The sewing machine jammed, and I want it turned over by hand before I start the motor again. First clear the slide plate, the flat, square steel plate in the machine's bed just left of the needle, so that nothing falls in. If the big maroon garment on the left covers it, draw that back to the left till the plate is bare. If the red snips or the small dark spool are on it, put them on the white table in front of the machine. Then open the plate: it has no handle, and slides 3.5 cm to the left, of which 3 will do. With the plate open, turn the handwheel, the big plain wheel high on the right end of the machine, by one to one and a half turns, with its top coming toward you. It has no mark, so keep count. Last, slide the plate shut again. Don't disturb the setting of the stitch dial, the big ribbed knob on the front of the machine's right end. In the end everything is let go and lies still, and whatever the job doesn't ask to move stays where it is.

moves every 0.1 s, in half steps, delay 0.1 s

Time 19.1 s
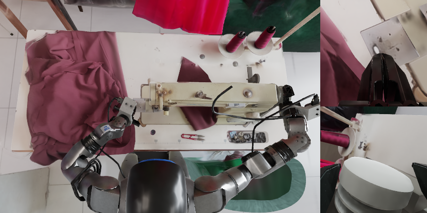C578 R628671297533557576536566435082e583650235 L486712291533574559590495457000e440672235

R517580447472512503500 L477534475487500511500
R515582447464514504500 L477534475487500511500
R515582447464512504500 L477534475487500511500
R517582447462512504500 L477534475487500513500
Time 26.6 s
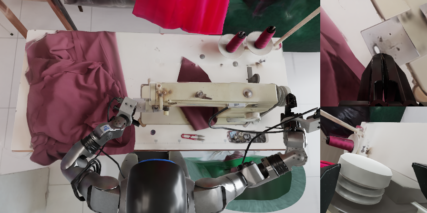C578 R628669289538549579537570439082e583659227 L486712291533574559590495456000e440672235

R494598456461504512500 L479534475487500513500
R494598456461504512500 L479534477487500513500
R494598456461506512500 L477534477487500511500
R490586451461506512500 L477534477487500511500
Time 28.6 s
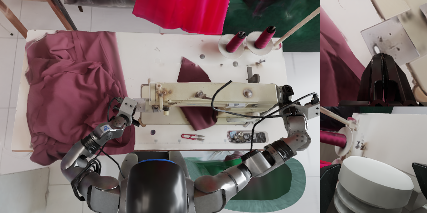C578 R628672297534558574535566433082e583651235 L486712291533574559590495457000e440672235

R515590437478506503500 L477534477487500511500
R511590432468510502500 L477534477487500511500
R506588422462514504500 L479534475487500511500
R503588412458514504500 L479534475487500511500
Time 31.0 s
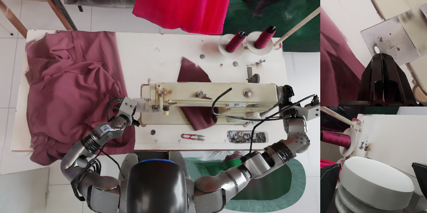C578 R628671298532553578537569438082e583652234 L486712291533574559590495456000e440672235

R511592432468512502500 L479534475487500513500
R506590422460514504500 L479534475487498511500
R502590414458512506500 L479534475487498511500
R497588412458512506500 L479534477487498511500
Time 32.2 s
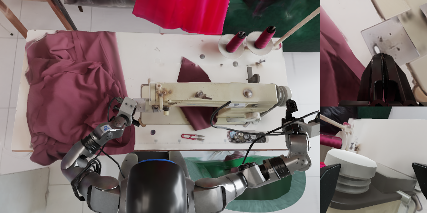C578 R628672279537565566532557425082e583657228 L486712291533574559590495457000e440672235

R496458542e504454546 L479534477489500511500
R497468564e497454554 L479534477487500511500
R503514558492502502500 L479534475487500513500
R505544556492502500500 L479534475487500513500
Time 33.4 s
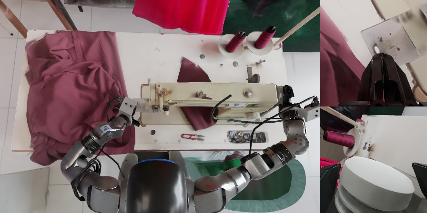C578 R628671298532552579537570439082e583653233 L486712291533574559590495456000e440672235

R506590420462514504500 L479534475487500511500
R502590414460514506500 L479534475487500511500
R499590412458512506500 L479534475487500511500
R495590412456510508500 L479534475487500511500
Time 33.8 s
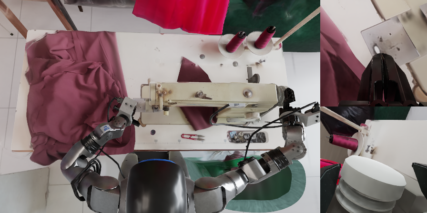C578 R628670294535547581538572442082e583657230 L486712291533574559590495456000e440672235

R492582421453510510500 L479534475487500511500
R489572431455508512500 L479534475487500511500
R489566441459506510500 L479534475487498511500
R491560449465502510500 L479534475487500511500
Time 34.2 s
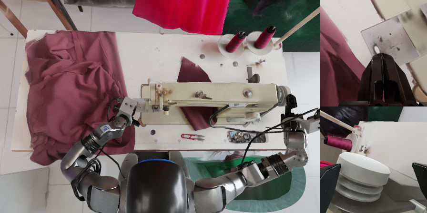C578 R628669287538553576535568435082e583658227 L486712291533574559590495456000e440672235

R495524450468502508500 L479534475487500511500
R497488448472500509500 L479534475487500513500
R500482456480500507500 L479534475487500513500
R501466480e505476512 L479534475487500511500
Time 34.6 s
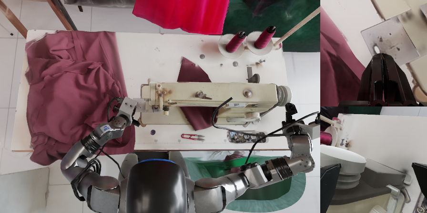C578 R628670278536567565532556424082e584656227 L486712291533574559590495456000e440672235

R503468488e503480514 L479534475487500511500
R505474484 L479534475487500511500
R507488484 L479534475487500511500
R500494496 L479534475487500511500
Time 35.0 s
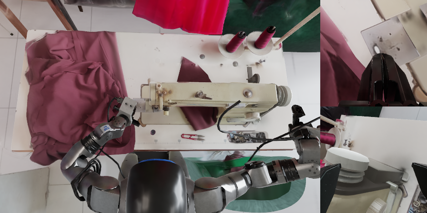C578 R629664277536566566532557425082e585653228 L486712291533574559590495456000e440672235

L479534475487500511500
L479534475487500511500
L479534475487500511500
L479534475487500511500
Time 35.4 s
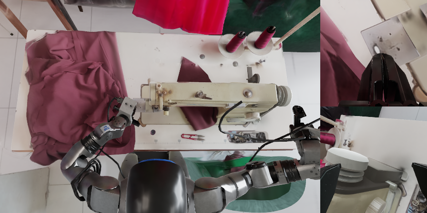C578 R629664276536566566532557424082e585652228 L486712291533574559590495456000e440672235

L479534475487498511500
L479534475487498511500
L491534476488496507500
L503534474488494503500
L507534474488494501500
L516534471488494495500
L522534469488494493500
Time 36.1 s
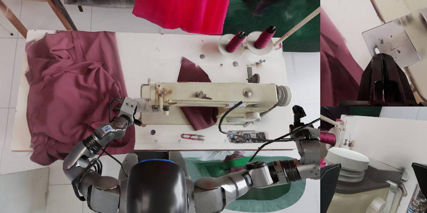C578 R629664276536566566532557425082e585652228 L487712291532572562592493461000e442674235

L522534471488496495500
L524534469486498495500
L528534469486498493500
L526534467488498495500
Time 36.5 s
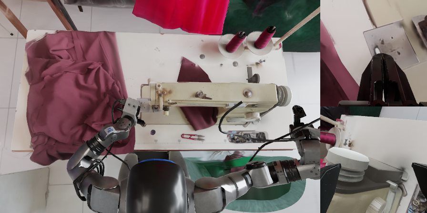C578 R629664276536566566532557425082e585652228 L491712292533570564593488465000e444676234

L528534467488498495500
L530534467488498495500
L528536467486500495500
L516536467486504499500
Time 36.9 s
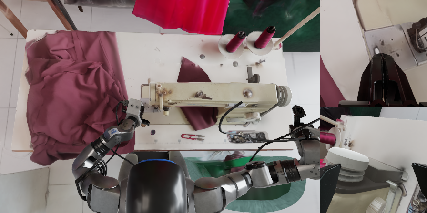C578 R629664276536566566532557425082e585652228 L495712292534567566594481470000e447679233

L508536466488506503500
L503504486488508505500
L500472506486508505500
L496454496488504505500
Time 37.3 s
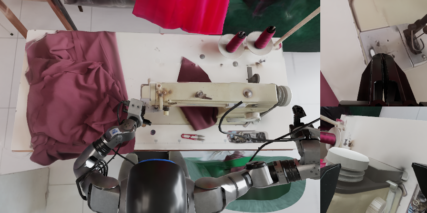C578 R629664276536566566532557425082e585652228 L497712291535570562593481468000e447679234

L491440490498496502500
L487440471502496502500
L484440467504496502500
L478446463504496502500
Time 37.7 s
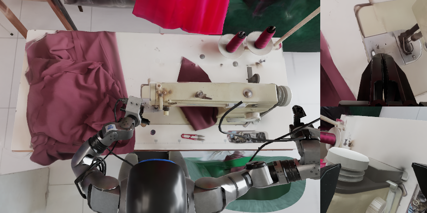C578 R629664276536566566532557425082e585652228 L494702290532571563594483471000e445676237

L474450461504496502500
L483468473
L497484486
L502498494
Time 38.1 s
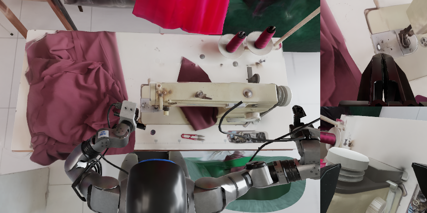C578 R629664276536566566532557425082e585652228 L490695285529569566595485473000e442674235

L502502494
L502502496
L502502496
L502502496
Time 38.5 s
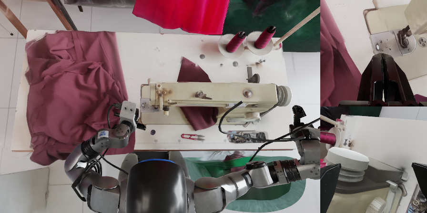C578 R629664276536566566532557425082e585652228 L490695285529569566595485473000e442674235

L502502496
hold
hold
hold
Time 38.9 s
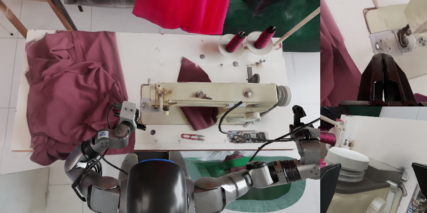C578 R629664276536566566532557425082e585652228 L490695285529569566595485473000e441674234

L465490526502486502500
L429478554506472504500
L394470573508462506500
L384468572510458507500
L373470564508458506500
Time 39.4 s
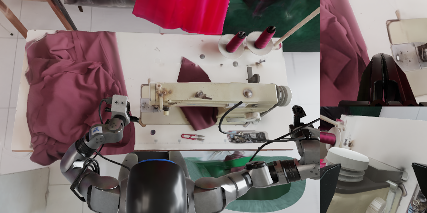C578 R629664276536566566532557425082e585652228 L478692293517569571599489488000e439671235

L371470557508458506500
L363474547508460506500
L362476539508460506500e487484489
L352476528508458508500e487488485
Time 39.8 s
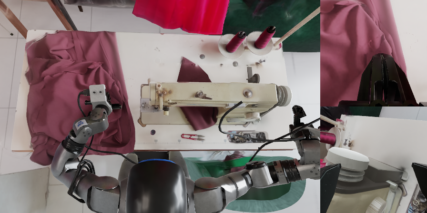C578 R629664276536566566532557425082e585652228 L455689302495567574599493513000e434665233

L351478518505460510500
L348484504503460510500
L348486496503460510500
L351490484504462508500
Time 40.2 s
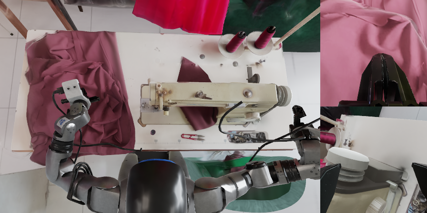C578 R629664276536566566532557425082e585652228 L434688303479566572595496532000e432663231

L351490476506462508500
L354494464504462508500
L358496459504462508500
L365502447502464506500
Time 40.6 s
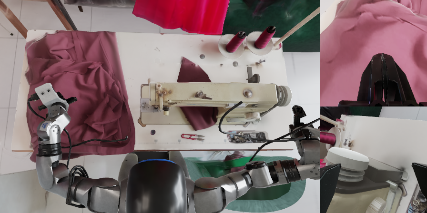C578 R629664276536566566532557425082e585652228 L408690297461566564585499553000e429660226

L367506439502464504500
L373514429500464502500
L380518426500464502500
L388528416500466502500
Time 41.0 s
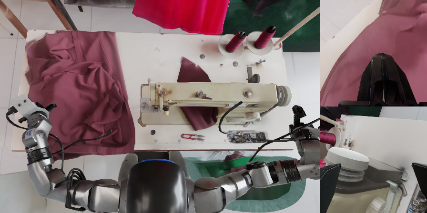C578 R629664276536566566532557425082e585652228 L391695287451567555574499567000e428658222

L396536411498468500500
L429518438500478502500
L462504468500488502500
L485494489
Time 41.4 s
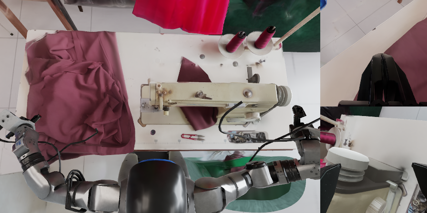C578 R629664276536566566532557425082e585652228 L377701275444569546563499578000e428658221

L488492493
L490492495
L490492495
L490494495
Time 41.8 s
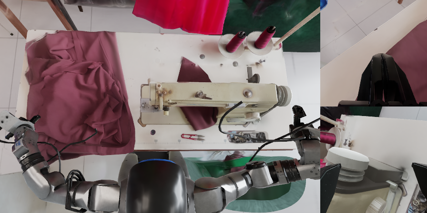C578 R629664276536566566532557425082e585652228 L376701275444568546562498578000e428658221

L494494496
L496496498
L498496502
L500496504
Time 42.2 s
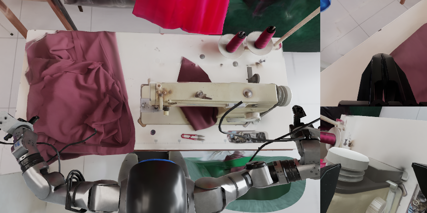C578 R629664276536566566532557425082e585652228 L376700274442568545562499579000e428658221

hold
hold
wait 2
L492516496
L484530495
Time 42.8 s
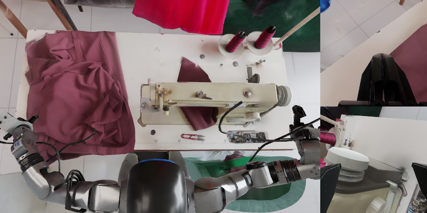C578 R629664276536566566532557425082e585652228 L375700275443568546562499579000e428658221

L478542495
L481552489
L485556487
L489556487
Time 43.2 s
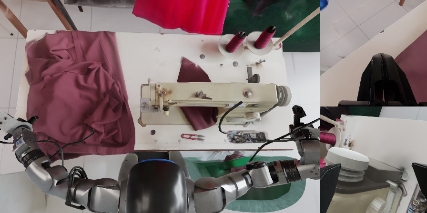C578 R629664276536566566532557425082e585652228 L372707275443567547562498579000e430660226

L495540490
L497524488494500502500
L512512491
L528510495
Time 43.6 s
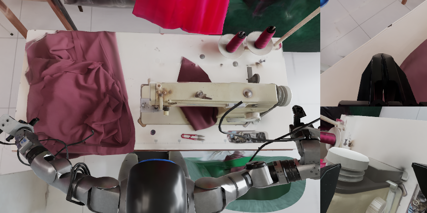C578 R629664276536566566532557425082e585652228 L370710273441567546561500579000e431661229

L542508502
L550506509502502494500
L552504511504502494500
L552506511504502492500
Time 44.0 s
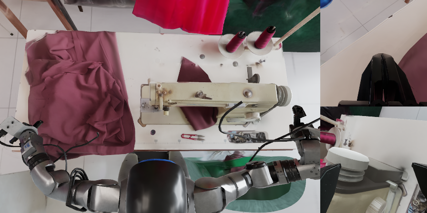C578 R629664276536566566532557425082e585652228 L374710271439566544561504579000e430663221

L538506510504502492500
L524508509504502492500
L514510505502500494500
L512510503
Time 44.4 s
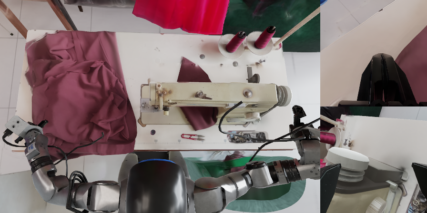C578 R629664276536566566532557425082e585652228 L378710272440567545562502579000e430664218

L512510503
L512510503502500494500
L510510503
L508508500
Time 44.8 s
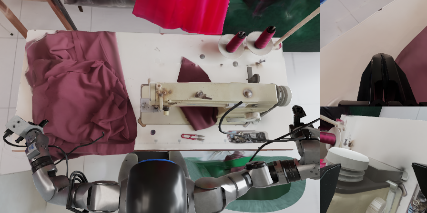C578 R629664276536566566532557425082e585652228 L379710272440566545561501579000e430664218

L506508500
L506506500
L504506500
L504506498
L504504498
L502504498
L502504498
L502504498
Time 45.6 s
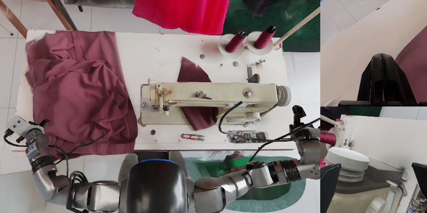C578 R629664276536566566532557425082e585652228 L379711272441567546561500579000e430664217

L500504498
L508504496
L514504495
L520502495
L520502493
L514504495
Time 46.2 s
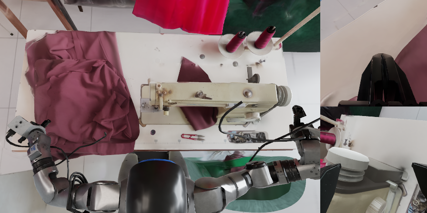C578 R629664276536566566532557425082e585652228 L382710272441566546562500579000e430664216

L508504496
L494492496
L484480495
L484456495498500500514
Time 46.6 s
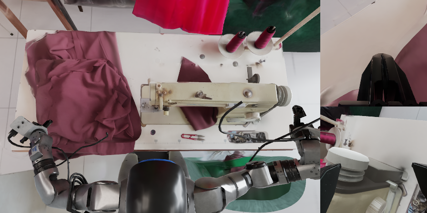C578 R629664276536566566532557425082e585652228 L383711272442568546562499578000e430664215

L480432493500498504509
L486416493502498506540
L494410498506498506536
L500408498506498504540
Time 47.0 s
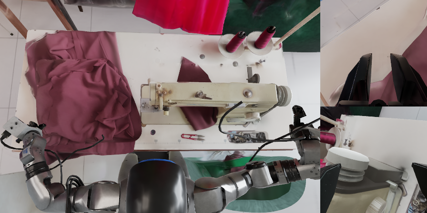C578 R629664276536566566532557425082e585652228 L383702269444570544563501578040e428659212

L502406496506498506540
L498426504508498506531
L496454508508498506515
L490470509506498506500
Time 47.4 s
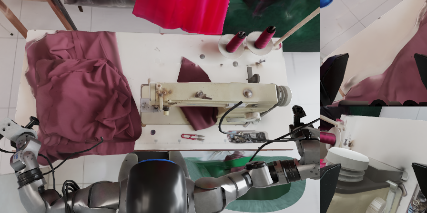C578 R629664276536566566532557425082e585652228 L384694267444570545563500578080e427655209

L488476505504498506500
L488478505504496506500
L488478503504496506500
L490484503504496506500
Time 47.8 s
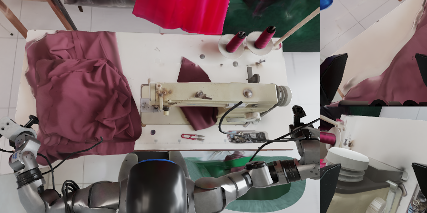C578 R629664276536566566532557425082e585652228 L384692268444569545563500578082e427654209

L494490502
L496494502
hold
hold
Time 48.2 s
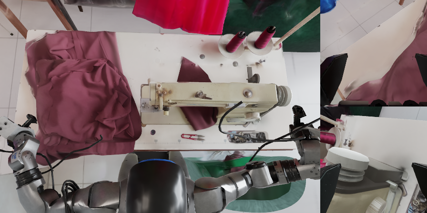C578 R629664276536566566532557425082e585652228 L383690268442568545562500579082e427654209

hold
hold
hold
hold
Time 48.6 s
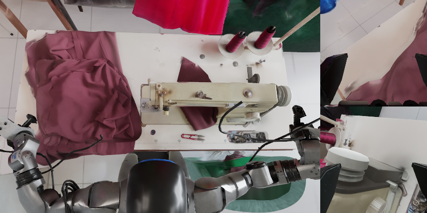C578 R629664276536566566532557425082e585652228 L383690268442568545562500579082e427654209

hold
hold
hold
hold
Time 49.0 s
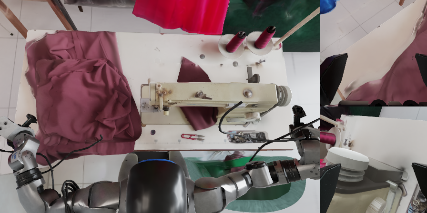C578 R629664276536566566532557425082e585652228 L383690269442568545562500579082e427654209

hold
hold
hold
hold
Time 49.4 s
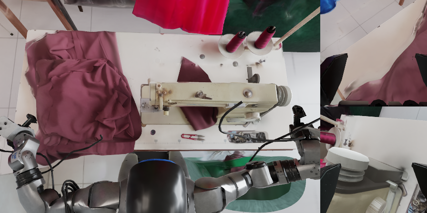C578 R629664276536566566532557425082e585652228 L383690269442568546562500579082e427654209

done
